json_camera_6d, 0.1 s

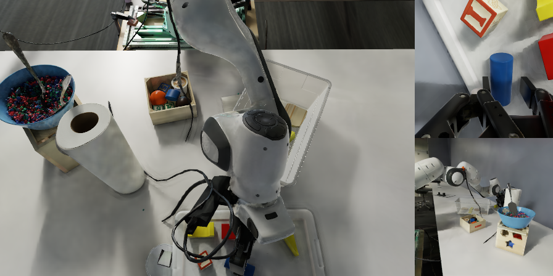R 76 271 576, -3 86 51, 40 -46 80, 42. Camera 670, -1 -48 -88
{"arm": {"position": [0.076, 0.271, 0.576], "rotation": [-0.917, -0.227, 0.327, 0.397, -0.457, 0.796], "gripper": 0.042}}

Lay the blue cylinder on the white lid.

{"arm": {"position": [0.077, 0.271, 0.577], "rotation": [-0.919, -0.219, 0.328, 0.394, -0.456, 0.798], "gripper": 0.043}}
